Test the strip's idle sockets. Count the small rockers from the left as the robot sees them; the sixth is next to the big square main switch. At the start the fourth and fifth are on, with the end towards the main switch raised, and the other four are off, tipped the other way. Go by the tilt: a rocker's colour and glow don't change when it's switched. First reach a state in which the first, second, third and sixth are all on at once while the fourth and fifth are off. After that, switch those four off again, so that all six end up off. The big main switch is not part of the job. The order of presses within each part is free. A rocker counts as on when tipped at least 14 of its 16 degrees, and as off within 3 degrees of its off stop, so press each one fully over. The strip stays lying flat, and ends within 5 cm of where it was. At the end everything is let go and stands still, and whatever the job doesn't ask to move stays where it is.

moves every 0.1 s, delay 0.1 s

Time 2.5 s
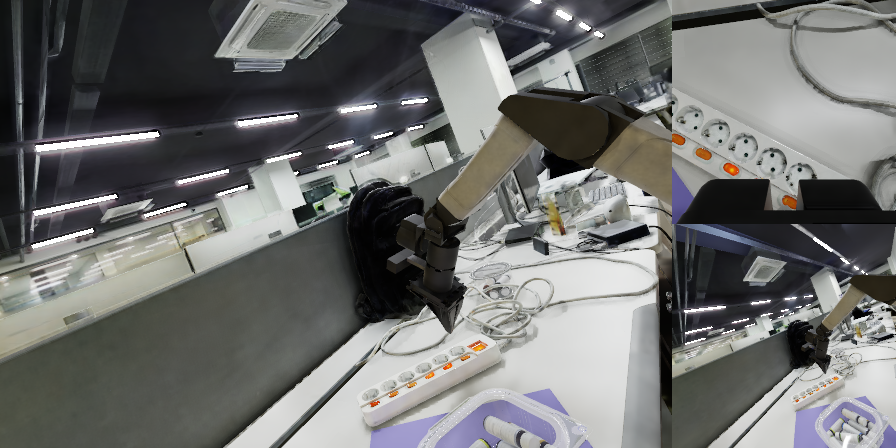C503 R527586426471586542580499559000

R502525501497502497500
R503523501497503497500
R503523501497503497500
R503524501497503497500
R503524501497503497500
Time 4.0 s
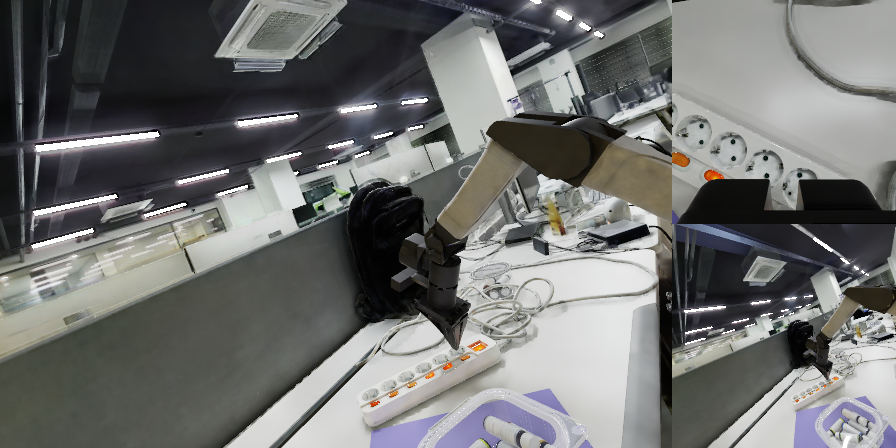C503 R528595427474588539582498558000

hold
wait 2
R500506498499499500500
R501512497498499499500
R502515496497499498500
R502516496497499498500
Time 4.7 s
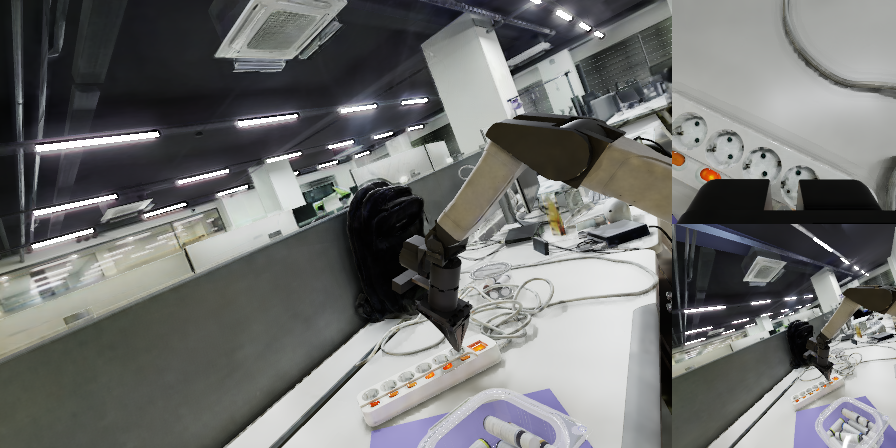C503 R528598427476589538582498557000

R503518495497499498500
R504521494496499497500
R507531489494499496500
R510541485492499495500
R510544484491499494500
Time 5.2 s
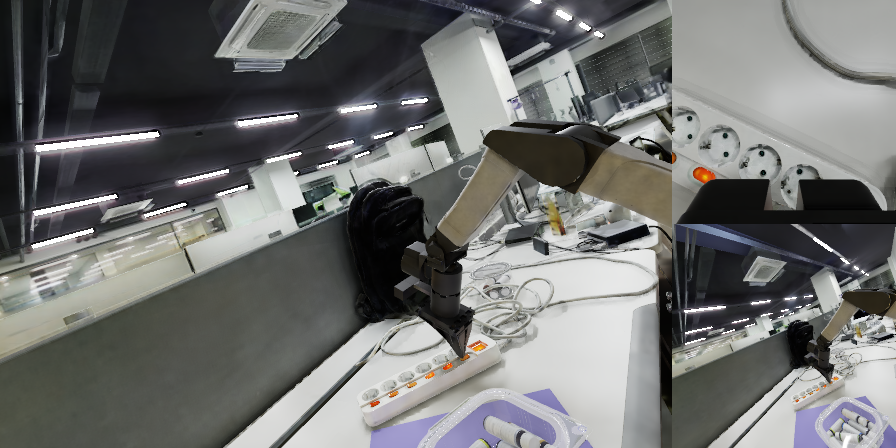C503 R528600426477590537582498557000

R511547483491499494500
R507531488494499496500
R504515494497499498500
R501499498501499501500
R497483503504499503500
R490479500504498503500
R485477498505497504500
R483475498506496504500
R480478497505496504500
R478480496505495504500
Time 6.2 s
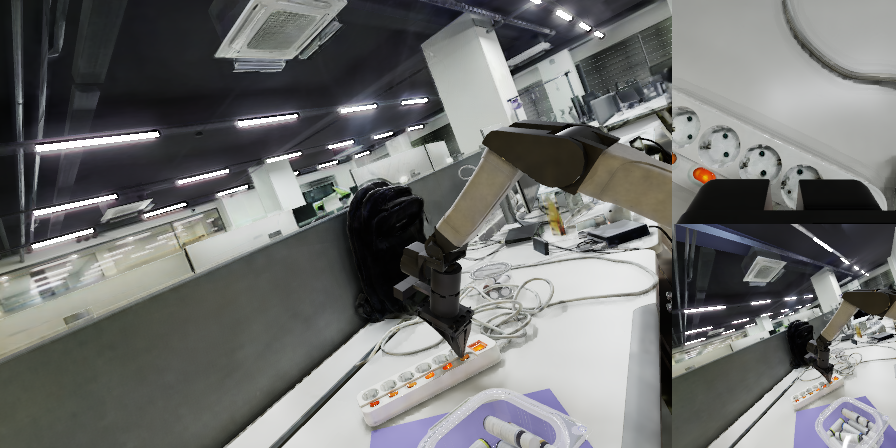C503 R528600426477590537582498557000

R480483497504496504500
R481484499504496503500
R482486500504496503500
R482490499503496503500
R484495496502496502500
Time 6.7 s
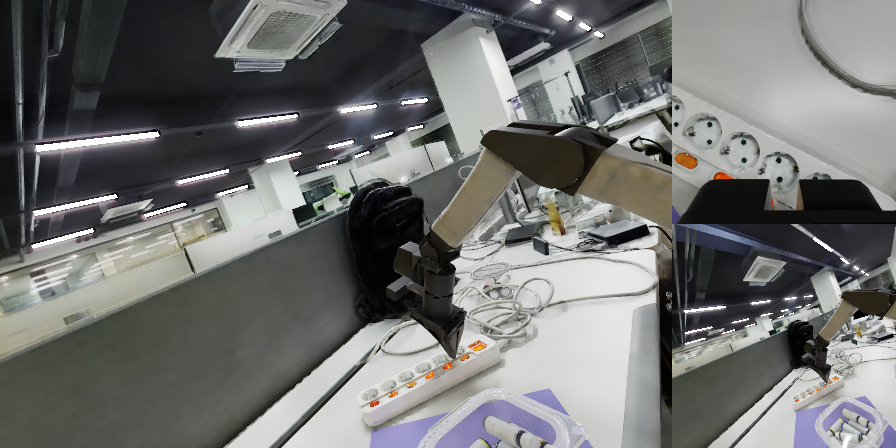C503 R523598426475589538580498560000

R486496497502497502500
R489497497501497502500
R490497498501498501500
R491497498
R491498497
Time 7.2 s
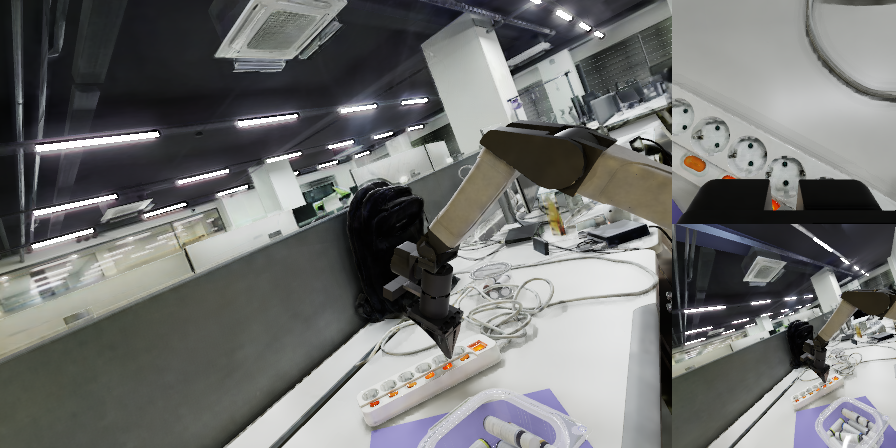C503 R522597426474588539580498560000

R492499496
R493500496
R495500498
R498500500
hold
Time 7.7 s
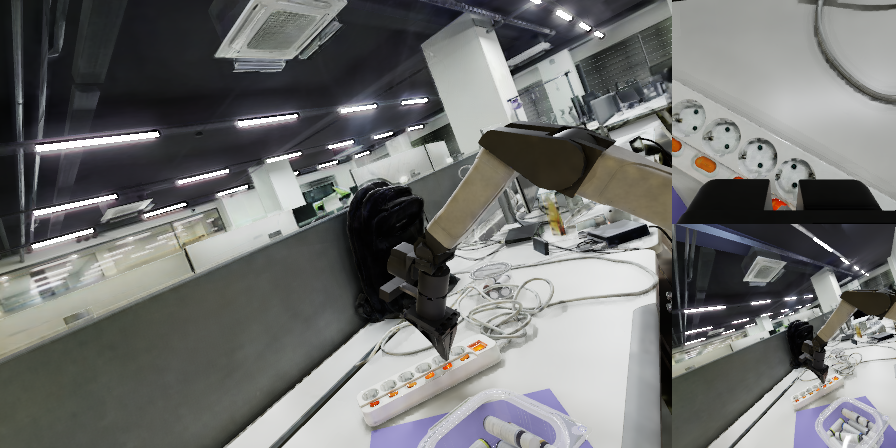C503 R520597425473588538579498562000

hold
R501506499499500500500
R502513498498500499500
R505521495496500497500
R507527492495500496500
R509532489494500495500
R512541485492500494500
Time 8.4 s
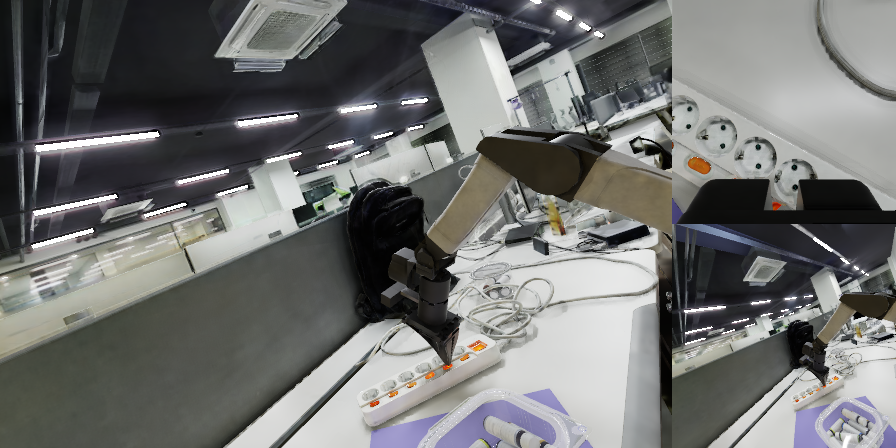C503 R520600425474589537579497562000

R513544484491499494500
R514547482490499493500
R510531488493500496500
R506515493497500498500
R502498498500500500500
R499482502503500503500
R490478500504498504500
R484476498504497504500
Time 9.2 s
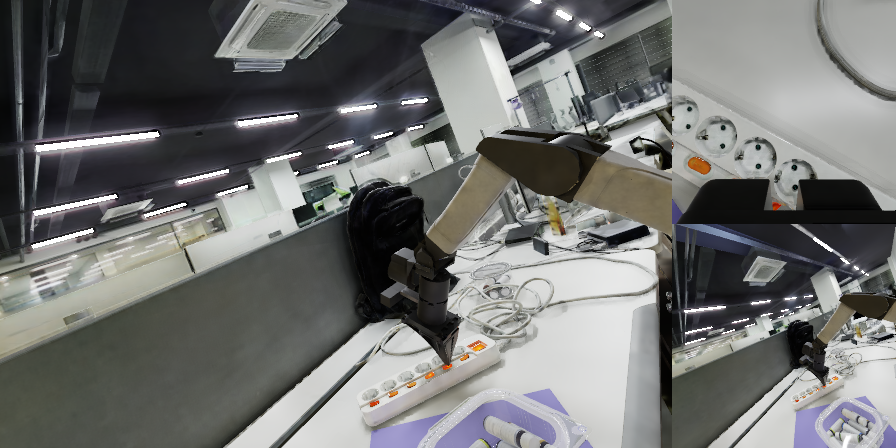C503 R520600425473589538579497562000

R481475495504496504500
R479478496504496504500
R483483498503496503500
R487487500502497503500
R490491500502498502500
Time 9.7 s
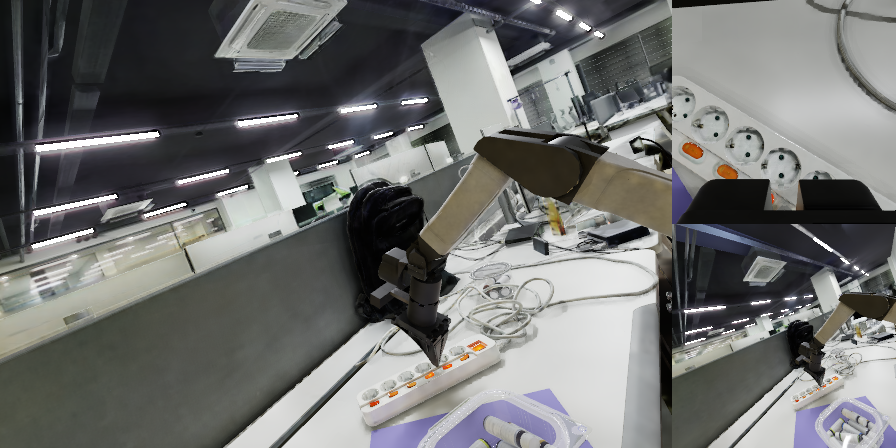C503 R513596424469587539576497565000

R492498498
R491501497500498500500
R490503497
R493504497499498500500
R498504496
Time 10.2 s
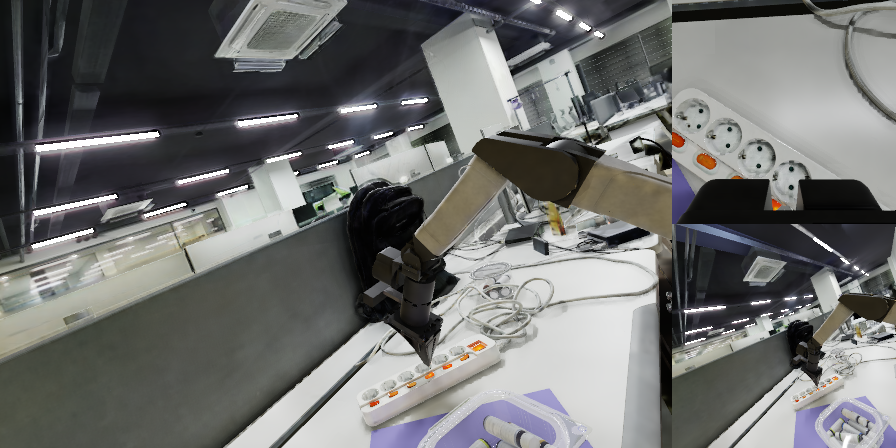C503 R510596424468586540575497566000

R500502497
R500501498
R500501498
R500501498
R501501497
hold
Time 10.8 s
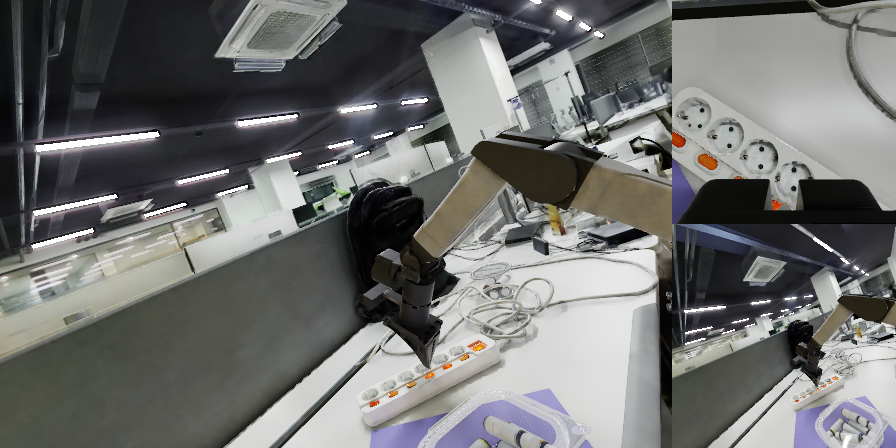C503 R510597424468586539575497566000

hold
R501507498499499499500
R502514496498500498500
R505522494496500497500
R507528492495499496500
R509533489494499495500
R511541486493499494500
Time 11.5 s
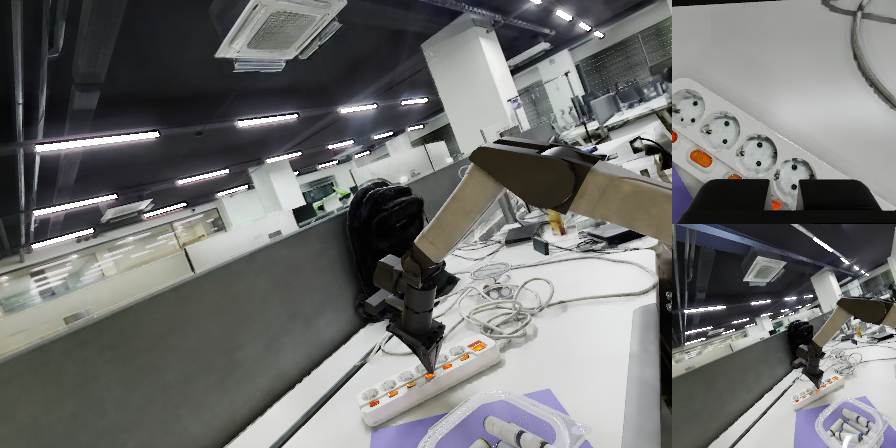C503 R510600423470587538575497566000

R513544485492499493500
R514547484491499493500
R509531489495499495500
R504514494498500498500
R500497498500500501500
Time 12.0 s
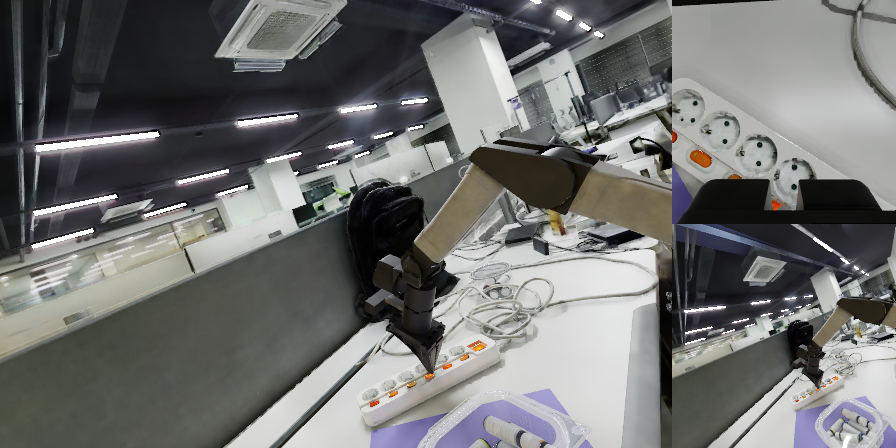C503 R510600423470588538575497566000

R497481502503499503500
R486478499504497504500
R477475497505496505500
R471473496506495506500
R470478497505495505500
R476486499504496504500
R483493502503497503500
R489503500
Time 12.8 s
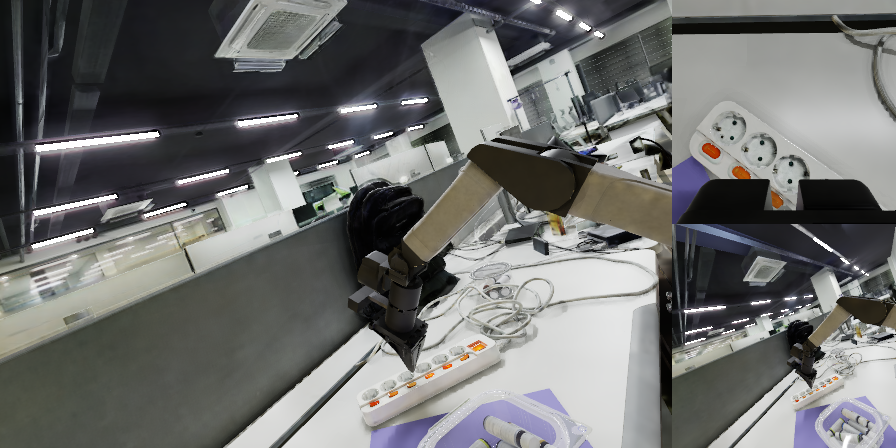C503 R500593422463584540571497571000

R491508499
R491506498
R489503499501498501500
R489501500
R491500500
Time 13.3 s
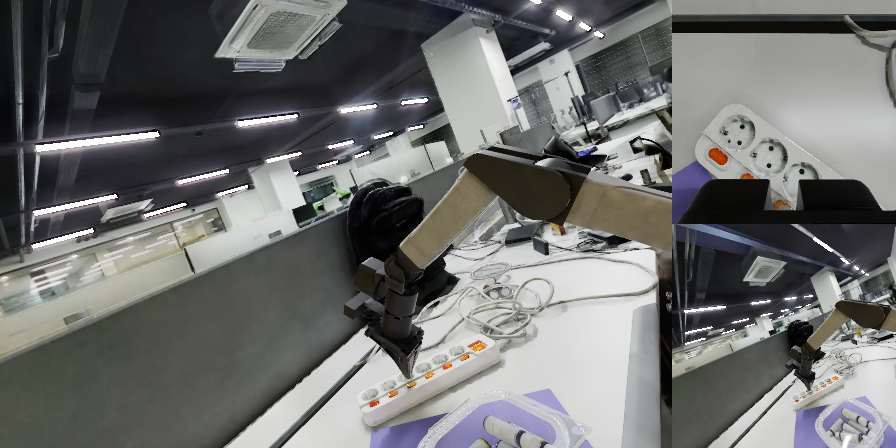C503 R497596421463584539570497572000

R494500500
R496500501
R497499502
R498499502
R498499501
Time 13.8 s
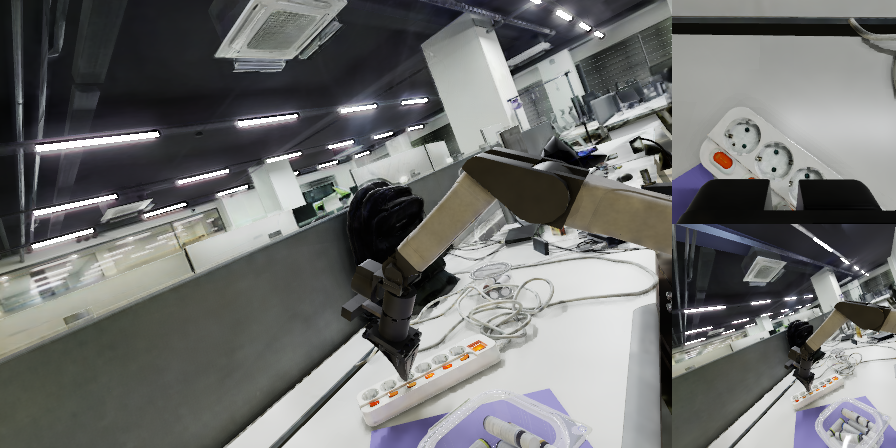C503 R496597421462584539569497572000

R498499501
R498499501
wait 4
R501507499499500499500
R502513498498500498500
R505522496497500497500
R508527494496500496500
R511534491494500494500
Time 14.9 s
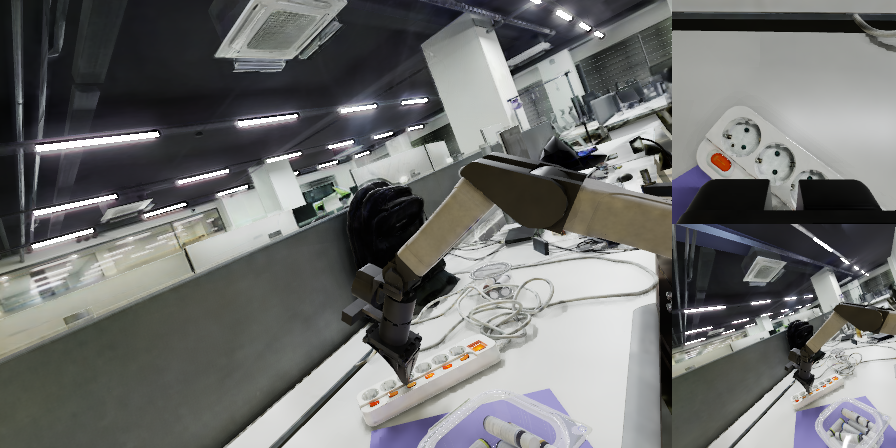C503 R496599421462584539569497572000

R515543487493500492500
R517546486492500492500
R518550485492500491500
R513532490495500494500
R507514495497500497500
R504498498499500500500
R500481502502500502500
R492478500503498503500
R485476498504497504500
R481474497504497505500
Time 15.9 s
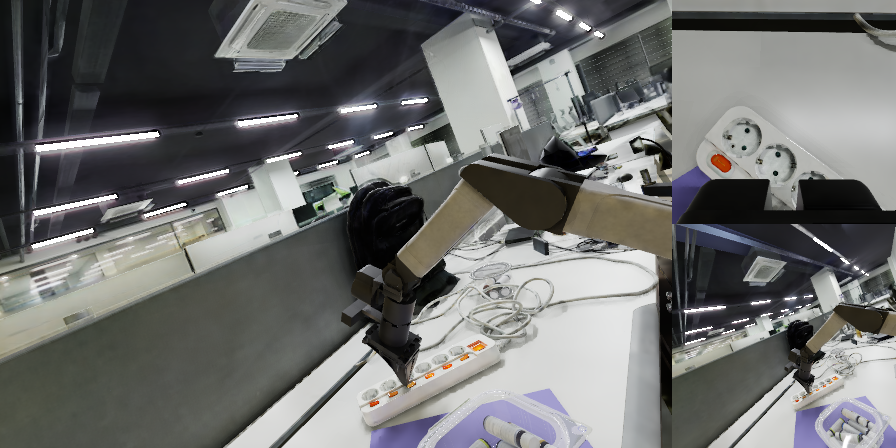C503 R495599421462584539569497573000

R481480497504497504500
R485487498503497503500
R490494500502498502500
R493500500
R494505499
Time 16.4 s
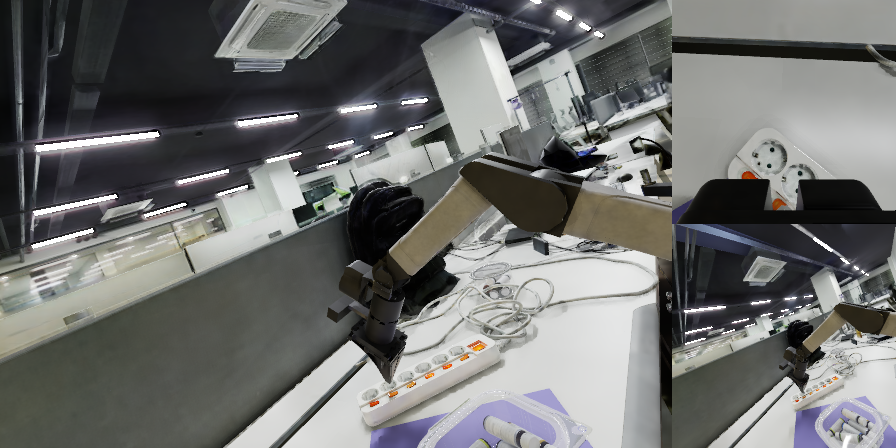C503 R488594419457580541566497575000

R494507498
R494507497499498499500
R496504498
R499502498
R502501499
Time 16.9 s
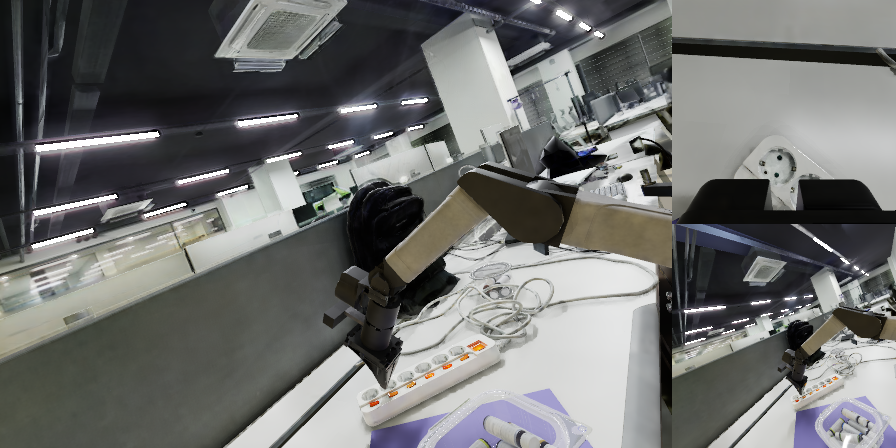C503 R485596419456580540565497576000

R502501499
R502502498
R502502498
R502502498
R502502499
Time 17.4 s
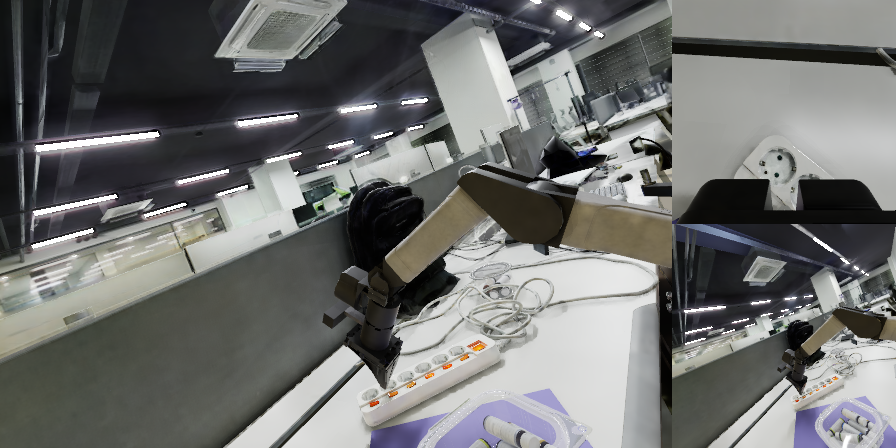C503 R485596419456581540565497576000

hold
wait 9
R503508499
R504515498498501498500
R507526495497501496500
R509533494496501495500
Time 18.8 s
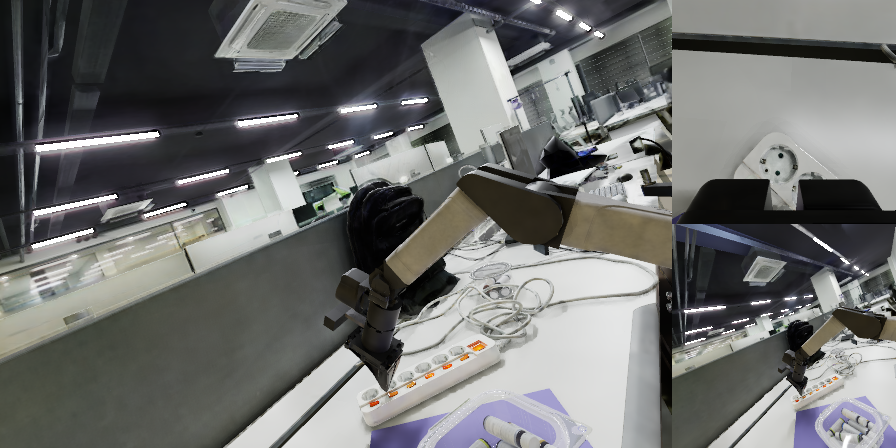C503 R486599419457581539565498576000

R512540491495501493500
R516551488493501491500
R517553487493501491500
R518557486492501490500
R513536491495501493500
R506514496498501497500
R503498500500501500500
R499482503502501502500
R491479501503500503500
R484476499504499504500
R479474498505498505500
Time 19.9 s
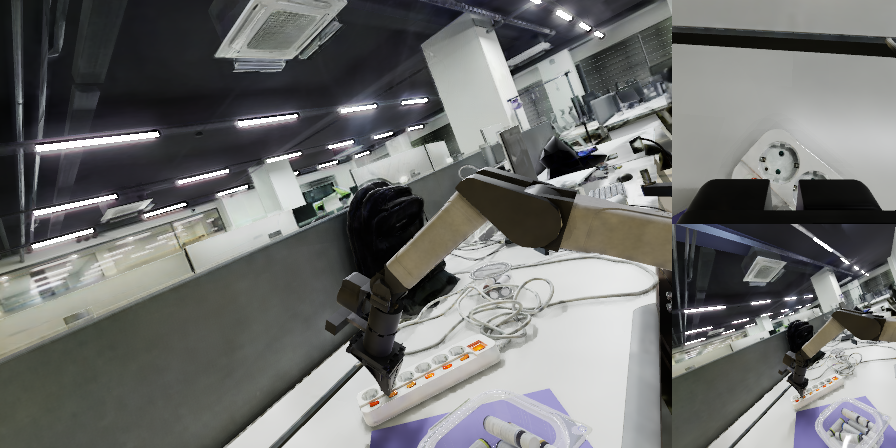C503 R485599418457582538564498577000

R475478499505498506500
R477485499504498505500
R481492500503499504500
R486499500502499502500
R487502499
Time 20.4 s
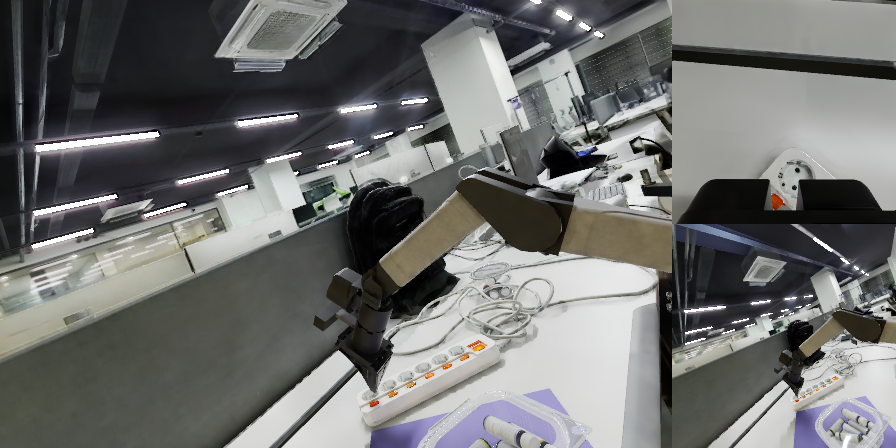C503 R479596418453579540562498578000

R486501499502499502500
R485499498502499502500
R486496499502499503500
R489494500502499503500
R491493501502500502500
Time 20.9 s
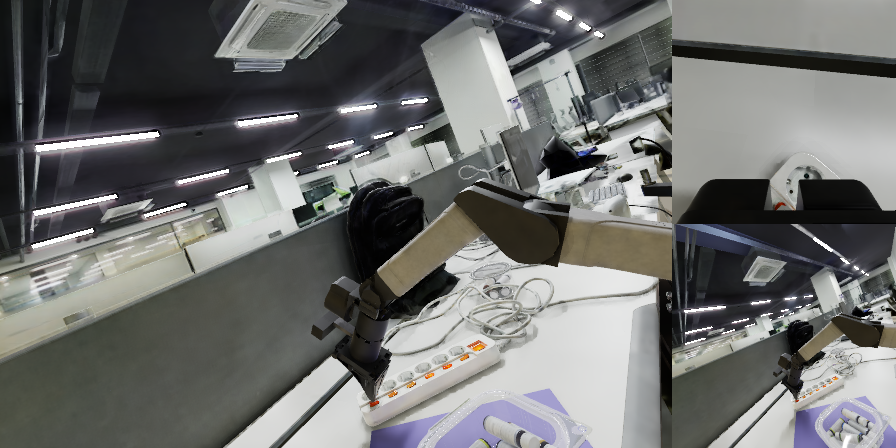C503 R477598417453579539561498579000

R492492501502500502500
R492492501502500503500
R493493500502500502500
R494494500
R495494500
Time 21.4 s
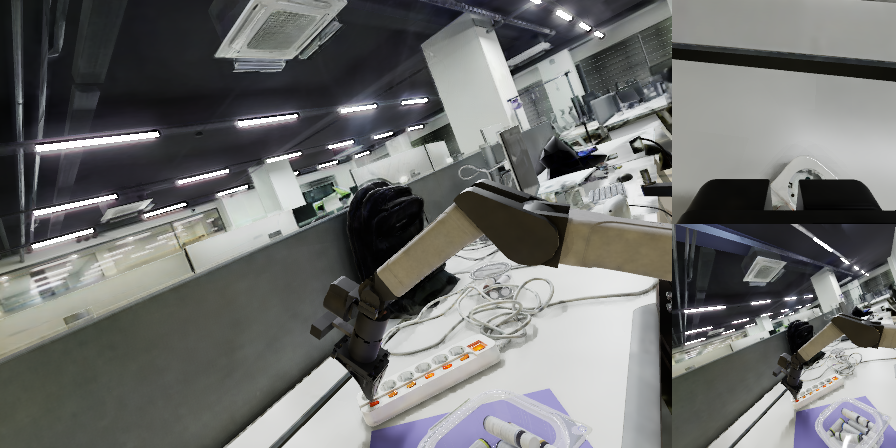C503 R476598417452578539561498579000

R497496501
R499497502
R500499502
hold
hold
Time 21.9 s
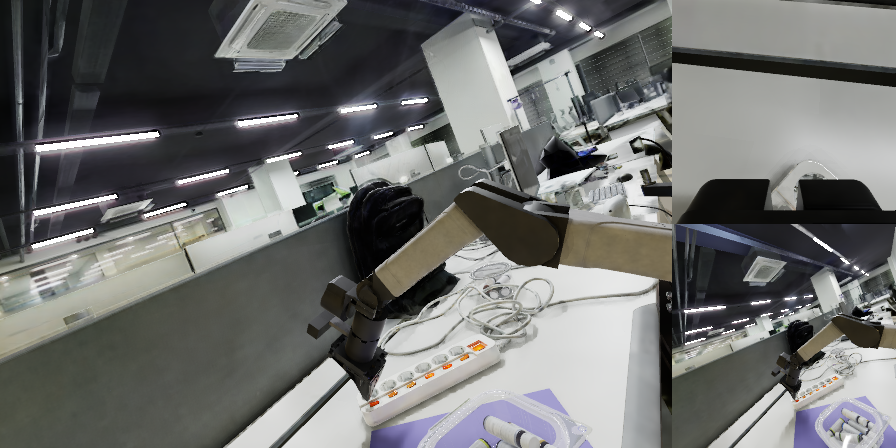C503 R475596417450577540561498580000

hold
R501501501
hold
R501501501
R502502501
R502502500
R502502500
R503509499499500499500
R504516498498500498500
R507528496497500496500
R511538493495500494500
R514544491494500492500
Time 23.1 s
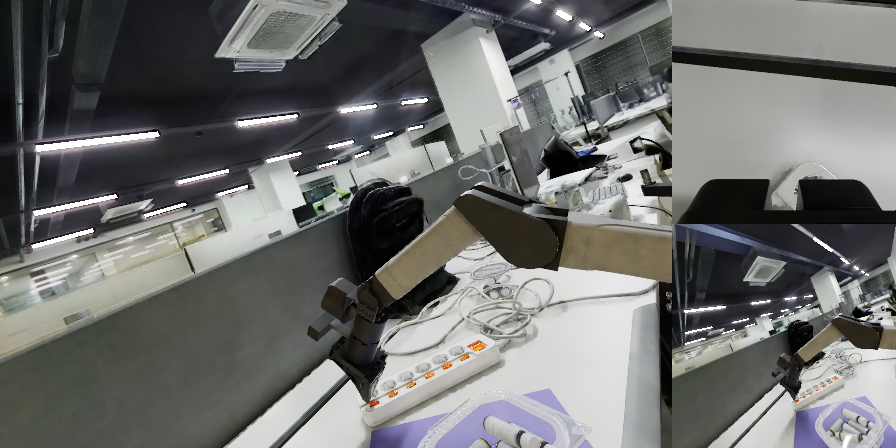C503 R474599417451577540560498580000

R518553488493500490500
R519555487492500490500
R521559486492500489500
R515537491495500493500
R509515495497500496500
R505499498499500499500
R501483501501500501500
R500475502502500502500
R498466503503500504500
R503457502503501504500
R508449502503501504500
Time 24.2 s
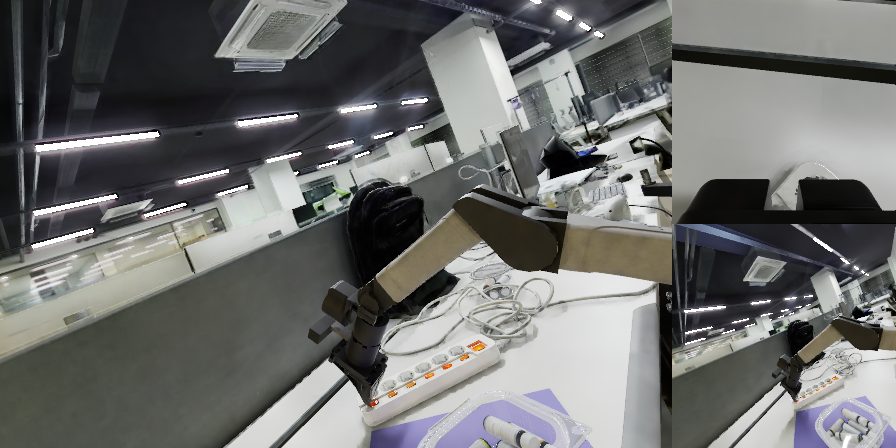C503 R475599417451578539560498580000

R522444501502503503500
R534446500501504502500
R534455500501504501500
R539466503500505500500
R544475501499506498500
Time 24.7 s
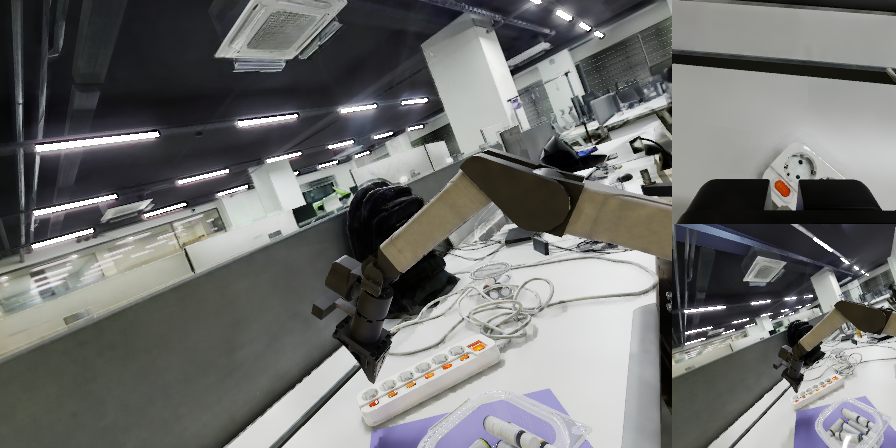C503 R482588415452578540562498578000

R543479499498505498500
R543479499498506498500
R545478498499506498500
R543478497499505499500
R544481497499506498500
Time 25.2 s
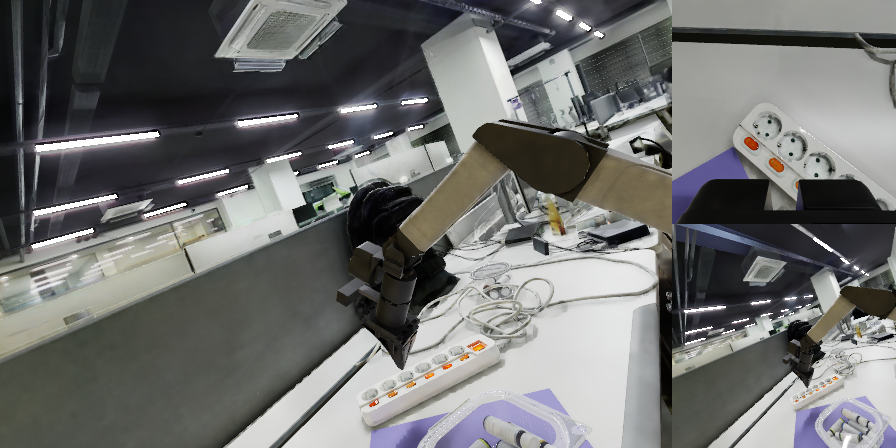C503 R500587414460583539567498574000

R546483497498507498500
R543485497499506498500
R545487497498507498500
R545488496498507498500
R543489496498507498500
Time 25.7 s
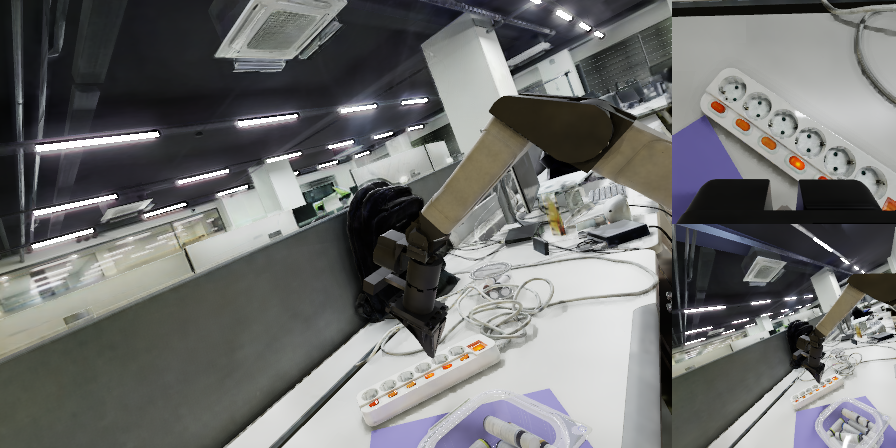C503 R516587413467587538573498568000

R531488496500505499500
R526488496500504500500
R524488496500504500500
R523488496500504500500
R522488497501504501500
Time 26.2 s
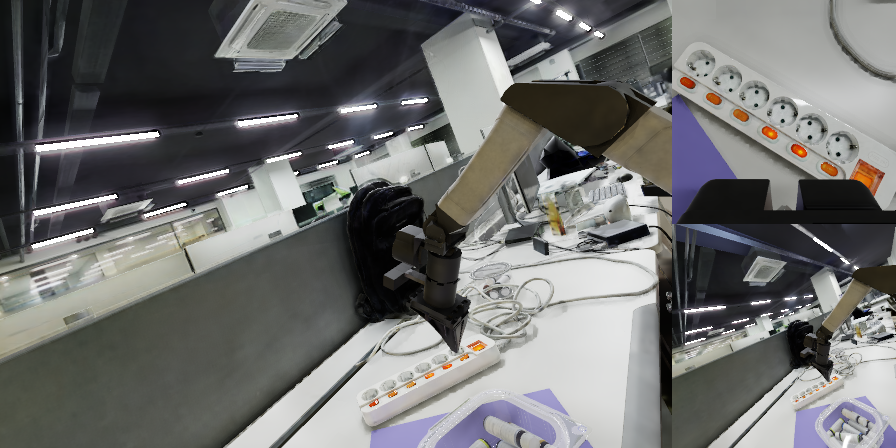C503 R525588412472589536576498565000

R520488498501503501500
R517488498501503501500
R515487498501503501500
R515487497
R515487497501503501500
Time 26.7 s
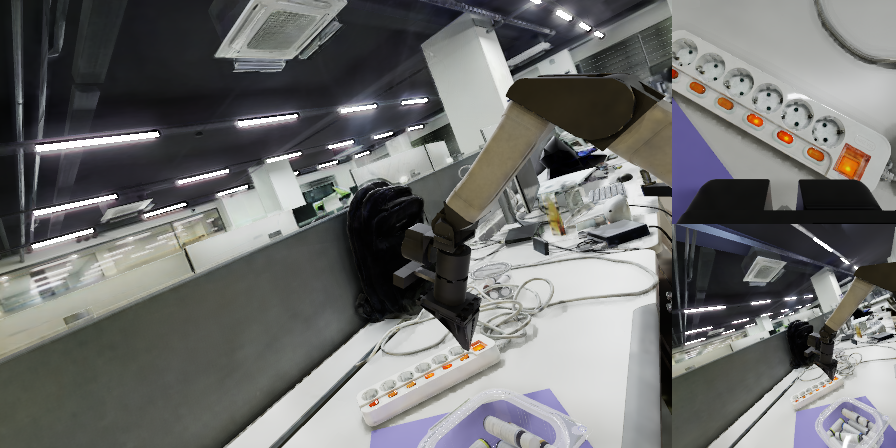C503 R530589411474590536578498562000

R514487498
R510487498
R509487498
R507486497
R507486497
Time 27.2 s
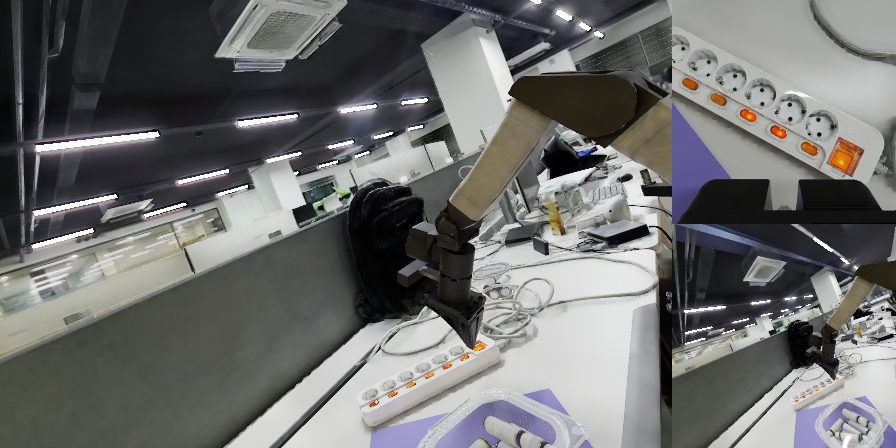C503 R532589411475590536579498562000

R507486498
R507486497
R506488499
R503493500
R502499499
R501503498
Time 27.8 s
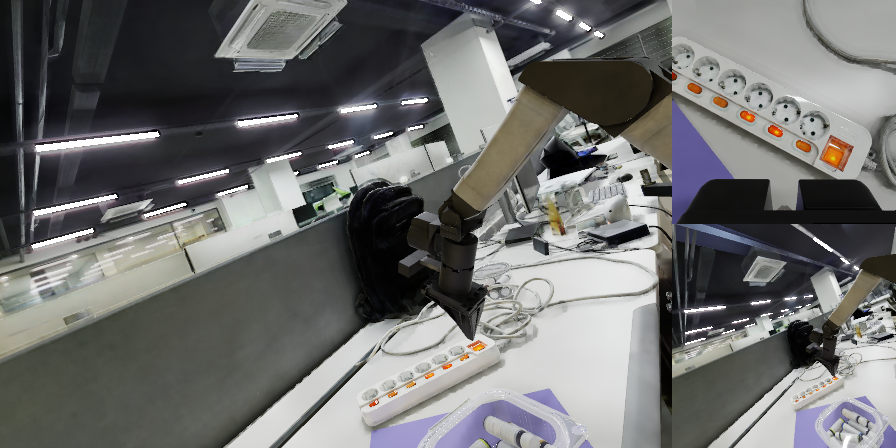C503 R533585411473589538579498561000

R501503498
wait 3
R498503510
R496506520501502500500
R493510531501503501500
R490515536501503501500
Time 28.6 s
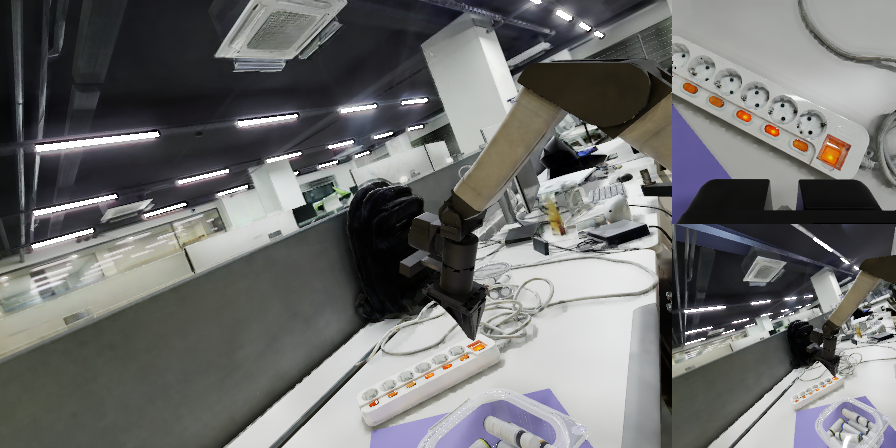C503 R534585413474589538580498560000

R491518533
R492515523500501500500
R493514518
R494515515500501500500
R494517514
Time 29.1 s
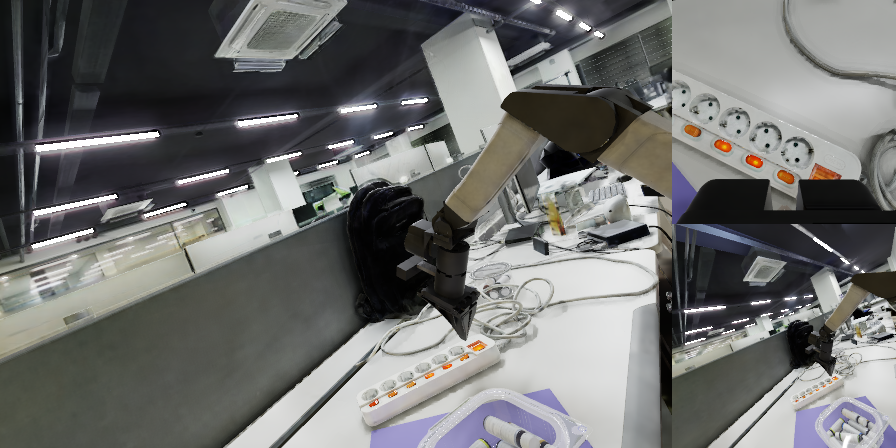C503 R532589422475588539582498557000

R495518513
R495516514500500500500
R494513514500500500500
R494513514
R494513513500500500500
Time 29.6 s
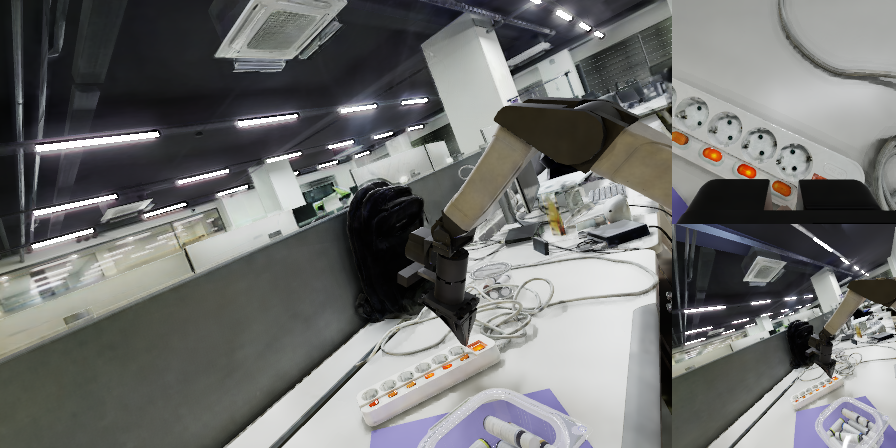C503 R532593424476589539583498556000

R495513511
R496511509
R496509508
R496508507
R496508507
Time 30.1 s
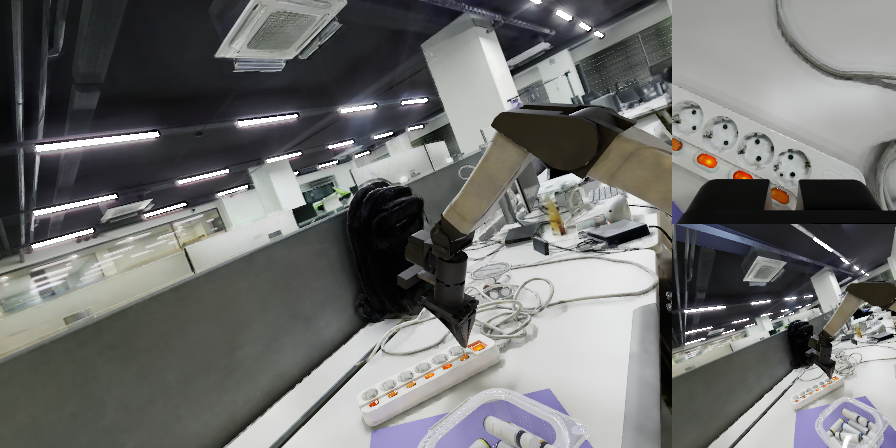C503 R532595425476589538583498556000

R496508507
R497507506
R498504504
R498501503
R498499502
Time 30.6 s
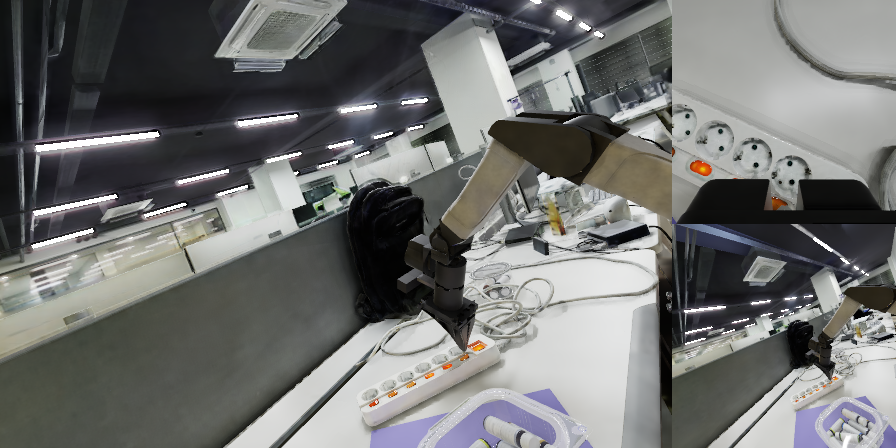C503 R531597427476589538583498556000

hold
hold
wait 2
R501507498498500498500
R502514496497500498500
R505522493495500497500
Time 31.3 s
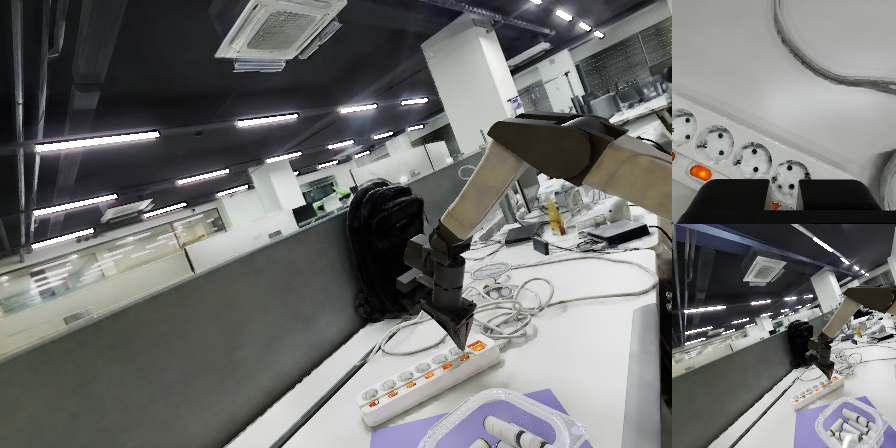C503 R530597428476589539583498556000

R507526489494500496500
R509531486493500495500
R511540482491500494500
R512543481490500493500
R513546480490500493500
